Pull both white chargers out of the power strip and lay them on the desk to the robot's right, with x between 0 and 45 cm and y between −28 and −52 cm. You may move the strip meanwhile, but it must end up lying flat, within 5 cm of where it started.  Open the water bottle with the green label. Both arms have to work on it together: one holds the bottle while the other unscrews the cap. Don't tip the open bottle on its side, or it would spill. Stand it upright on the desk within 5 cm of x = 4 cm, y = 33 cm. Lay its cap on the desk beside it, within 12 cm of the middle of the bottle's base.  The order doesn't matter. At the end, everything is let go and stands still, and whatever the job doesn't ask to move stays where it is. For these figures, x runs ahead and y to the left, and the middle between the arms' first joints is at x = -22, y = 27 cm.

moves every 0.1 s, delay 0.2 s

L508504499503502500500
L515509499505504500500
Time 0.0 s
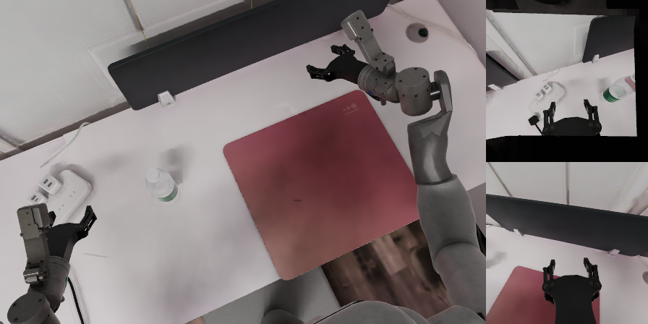C573 R550710381448558563577499564072e606697267 L411715290488559580599500515073e456701173

L532521495509508499500
L545527494514511499500
L554536490515512498500
L556539490516512498500
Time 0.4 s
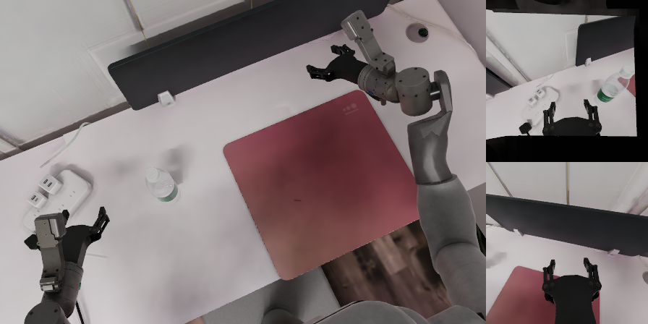C573 R550710381448558563577499564072e606697267 L419718290495549587600500506073e463702167

L555538490515512498500
L553537491514512498500
L538528494510509498500
L525520495506506498500
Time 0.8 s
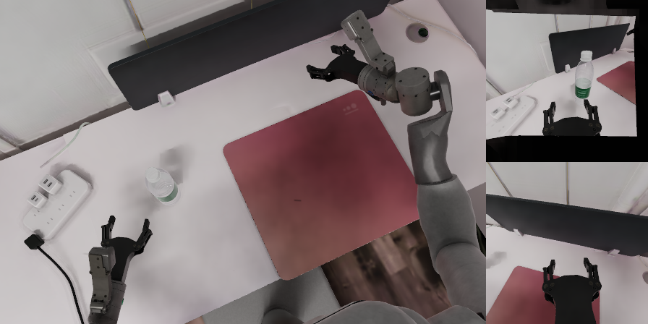C573 R550710381448558563577499564072e606697267 L441731287512525596599500487073e477700158

L511508498503502499500
L504503500
hold
hold
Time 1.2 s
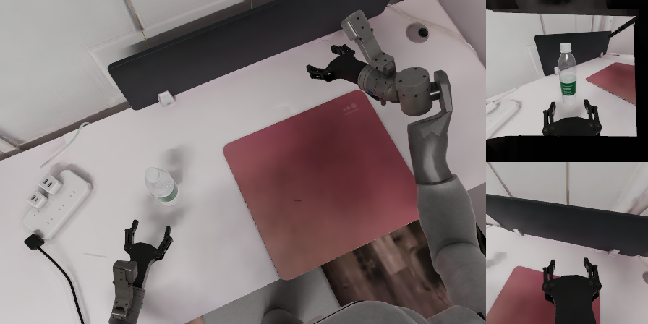C573 R550710381448558563577499564072e606697267 L450737286519517597598500480073e480700158

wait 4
L502501504
L503502509
L504502520
L506503527
L507501530
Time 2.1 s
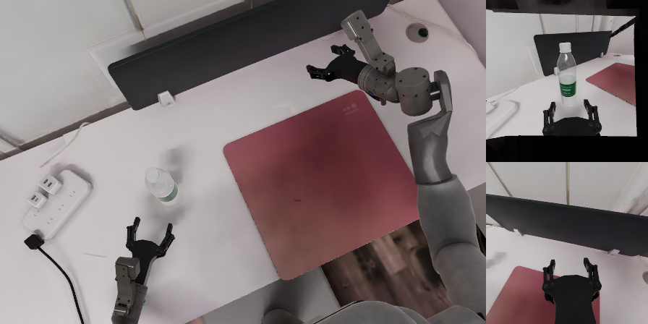C573 R550710381448558563577499564072e606697267 L451738288519518597598500481073e480701160

L506501530
L505500528
L505499526
L504499524
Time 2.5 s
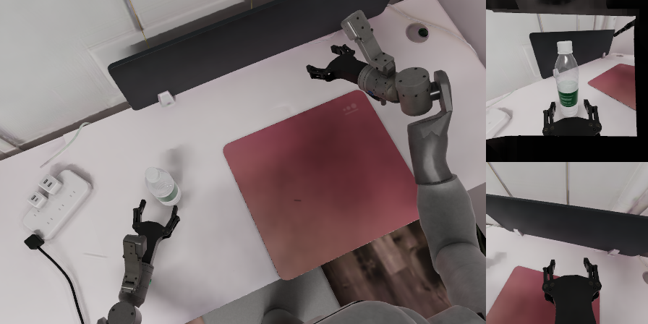C573 R550710381448558563577499564072e606697267 L454739300519518597598500481073e479705168

L504499523e490504515
L503499517e489502510
L502499510
L500500505500501501460
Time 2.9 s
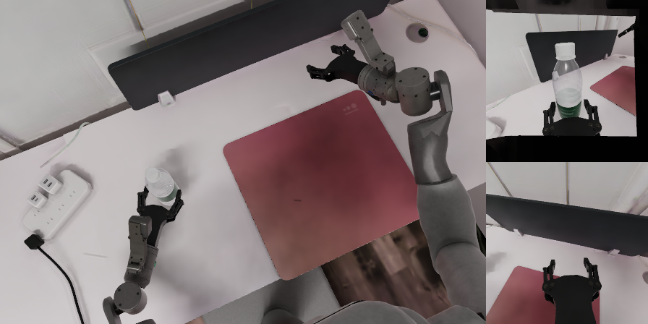C573 R550710381448558563577499564072e606697267 L455739309519517597598499481073e478707174

L499500502500501501460
L500500500500500500460
L499500500500500500460
L499500500500500500460
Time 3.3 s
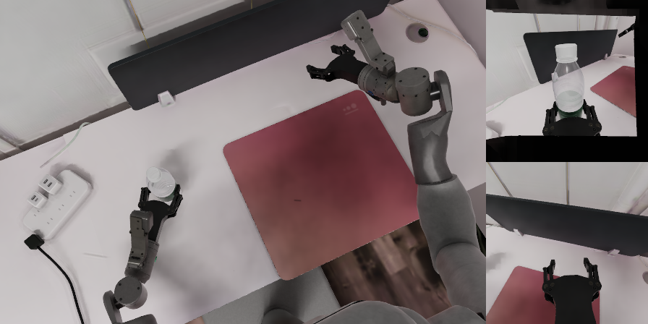C573 R550710381448558563577499564072e606697267 L456739311520517597598500480060e476707175

L499500500500500500460
L500495500
L500491500
L499480500
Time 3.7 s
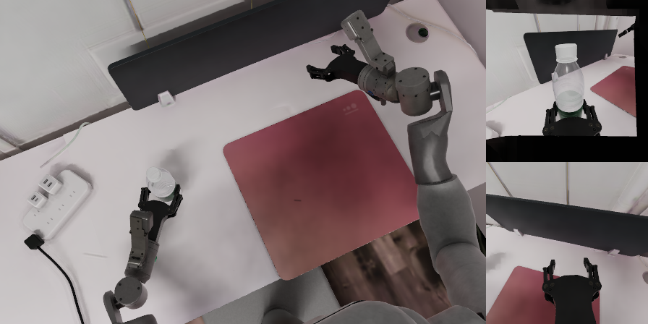C573 R550710381448558563577499564072e606697267 L456739311519518597598500480060e476707175

L498470501
L498472501
L499480501
L499489500
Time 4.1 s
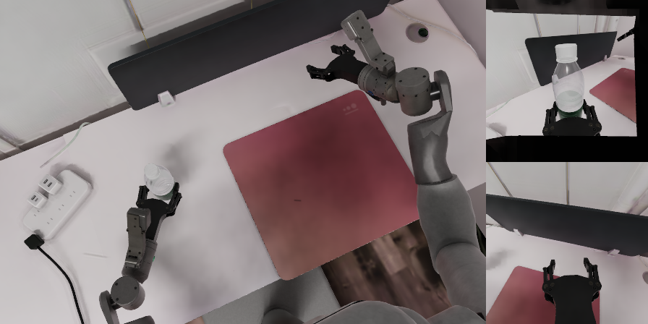C573 R550710381448558563577499564072e606697267 L456732311520518596598499480060e476707174

L499493501
L498496500
L498496500
L499496501
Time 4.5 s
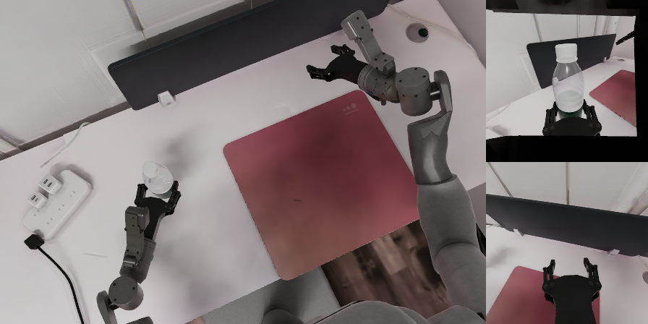C573 R550710381448558563577499564072e606697267 L456729311520518596598499480060e476706173

L499496501
L499497501
L499498501
L500498500
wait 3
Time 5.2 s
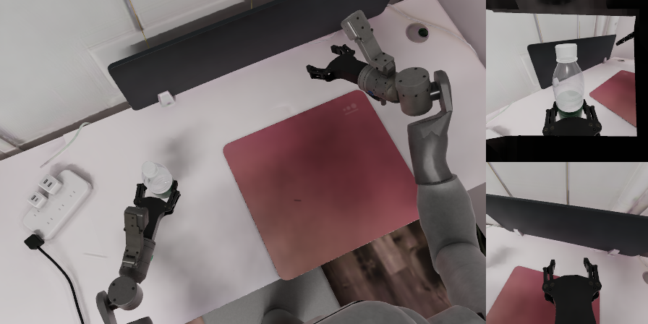C573 R550710381448558563577499564072e606697267 L456728311520518596598500480060e476706173

hold
R496499494499498500500 L504500497500502500490
R491497487498496499500 L508500493500503500490
R481494472495491498500 L517501484500506500490
R473491461493487497500 L525501478499509500490
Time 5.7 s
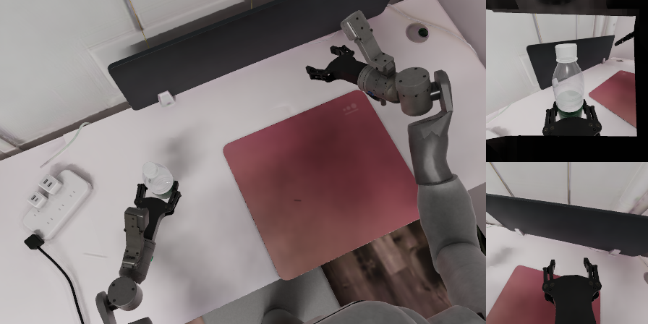C573 R549709380448559562576499565072e607697267 L457728310521517596598500479060e476706172

R470489455493485496500 L532502471499512501490
R468487453493484496500 L538501467500513500490
R467487452493484497500 L540505465499514500490
R469488452493484497500 L540506466499515500490
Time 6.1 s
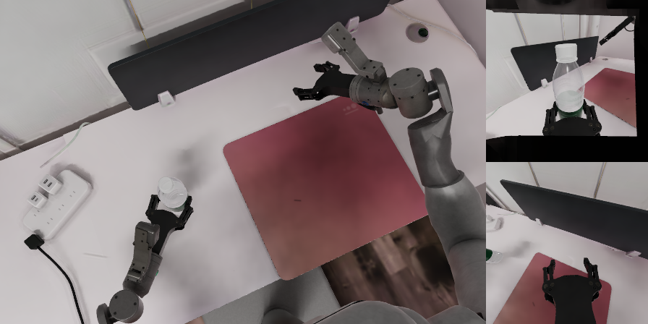C573 R538706363440567545563504578072e613693269 L467728300534517593594500466060e475704165

R482493472496491497500 L523504480499509500490
R484494472495492494500e537446531 L523507480499510500490
R475492459493487494500e524444534 L532508472500515500490
R470489450493483494500e511447535 L536513469499514499490
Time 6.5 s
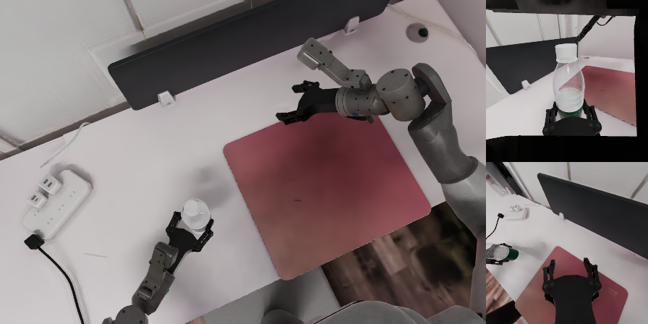C573 R526702347434570527548511587072e622682277 L480729289549518585587500450060e473700158

R472488453494484494500 L531515472499511499490
R473489455497483492500 L525516478499507500490
R476491456500482490500 L519516483499504500490
R481493456504481486494 L513513488
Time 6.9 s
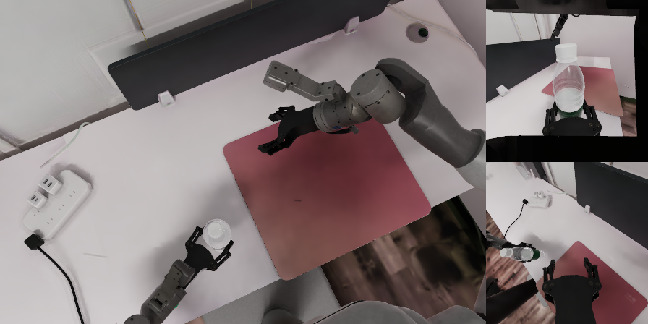C573 R514698327436577503529519594072e626662290 L492733278563517575577501436060e472698154

R484494457508480483494e469431532 L509512492
R486494457511479483492 L505508496
R486495458511479483495 L503505499
R486496457510479482494e438426511 L502503500
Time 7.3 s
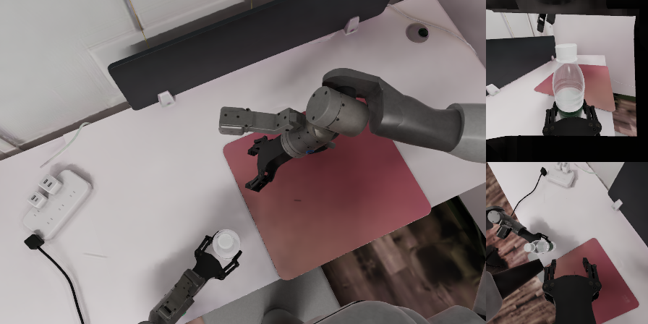C573 R506697307454588491505513599067e615640302 L496738274565517574575501434060e473697153

R487496459511479482500e429426500 L502502500
R487496461511480483493 L502501500
R486497459510480483495 L502501500
R487503465508485486495e434457473
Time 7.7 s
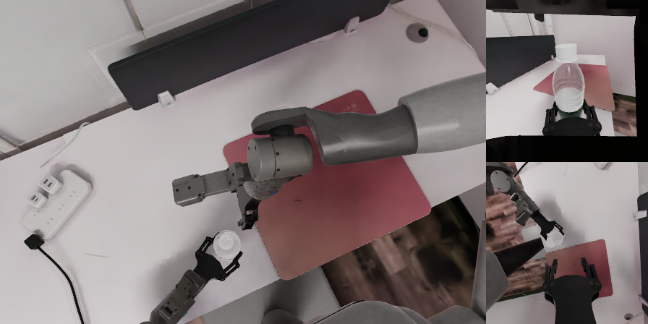C573 R501696287480598492477503597060e590613306 L496739274565518574575500434060e473697153

R489508474506490490500e447472473
R493514486504496494500
R495518493502501498500
R498515498
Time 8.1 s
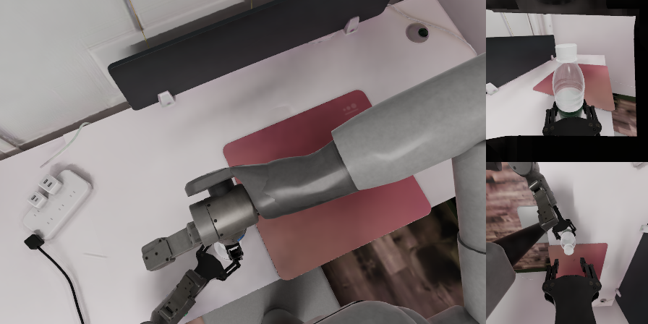C573 R496698274499600499459500591055e566598297 L497739274565518574575500434060e473697153

R500510498e489486486
R499505499e492484486
R501500504
hold
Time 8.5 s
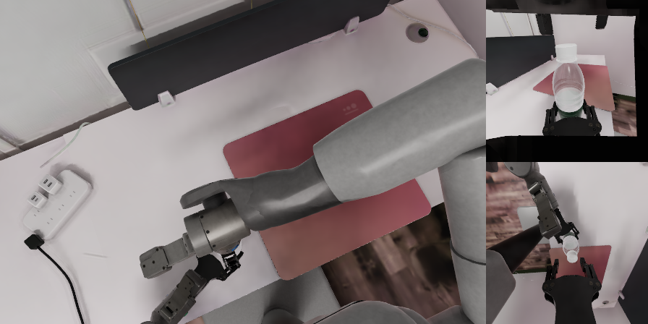C573 R495703272500600499460500592054e561597294 L497739274565518574575500434060e473697153

hold
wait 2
R500503501500501500500
R500505502
R500509503500502500500e494496494
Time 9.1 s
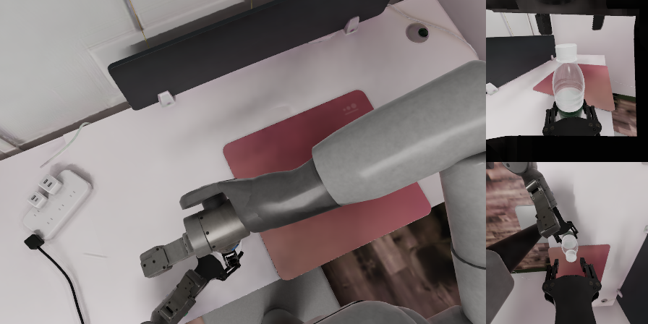C573 R495703272500600500461500592054e560595293 L497739274565518574575500434060e473697153

R500512504e492496494
R501512505501501499495
R501512503500501499495
R500509501
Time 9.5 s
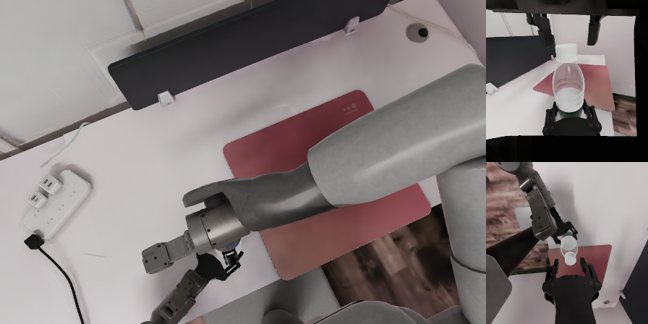C573 R495707273500600500462500593054e558594291 L497739274565518574575500434060e473697153

R500506500
R500503500500500500460
R500502500500500500460
R500501500500500500462
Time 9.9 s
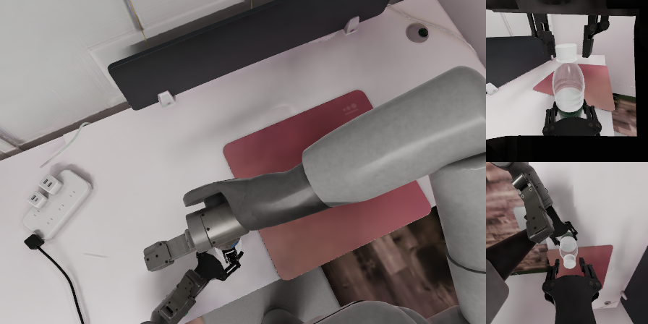C573 R495710274500600500463500593044e557596292 L497739274565518574575500434060e473697153

R500501499500500500472
R500501499500500500472
R500501500500500500472
R500501500500496500490
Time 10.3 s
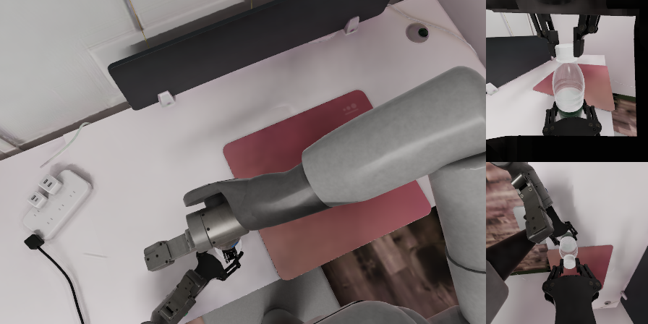C573 R495710274500600500463500593029e557596292 L497739274565517574575500434060e473697153

R500501500500493500490
R501501500500486500490
R502501500500480500490
R502501500500478500490
R502500500500476500490
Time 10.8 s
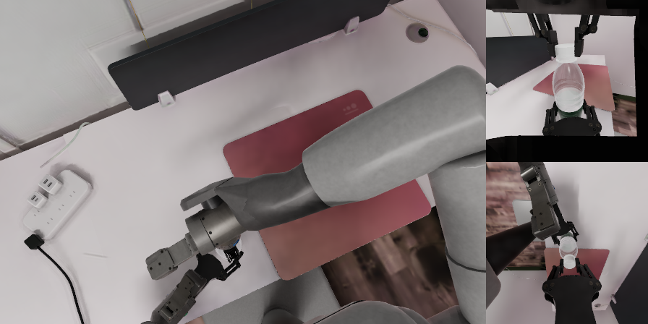C573 R495710274500600500449500586029e557596292 L497739274565517574575500434060e473697153

R502501500500476500490
R502501500500476499490e502504504
R502501501500476499490e504508508
R501501499499477500490
